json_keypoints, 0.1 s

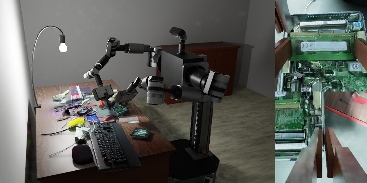R 526 -76 44, -21 53 -82, 93 37 0, 3. L 459 -53 68, 26 -59 -77, -93 -36 -5, 63. Camera 947 1676 824, -32 -88 -34, -94 34 0
{"right": {"points": [550.7, -140.2, 142.0, 515.1, -80.5, 43.5, 536.3, -72.2, 43.6]}, "left": {"points": [427.0, 16.9, 159.7, 420.0, -68.1, 65.7, 497.1, -38.7, 69.7]}}

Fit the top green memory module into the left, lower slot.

{"right": {"points": [550.2, -140.2, 142.0, 509.1, -82.5, 43.6, 542.1, -69.8, 43.6]}, "left": {"points": [427.1, 16.6, 159.7, 421.5, -67.7, 65.7, 495.7, -39.4, 69.5]}}
